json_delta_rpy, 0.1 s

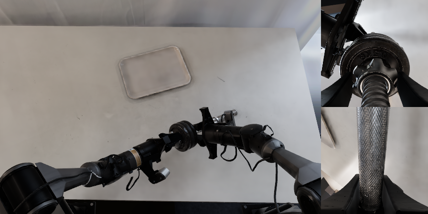R 266 -74 103, 31 65 -70, -81 -21 -55, 25. L 223 -7 139, 49 -77 -40, -6 43 -90, 53. Camera -14 21 930, 41 1 -91, 1 -100 -1

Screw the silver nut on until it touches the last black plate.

{"right": {"position": {"x": 0.0, "y": 0.5, "z": -0.1}, "grip": 0.00}, "left": {"position": {"x": 0.0, "y": -0.8, "z": 0.0}, "grip": 0.79}}
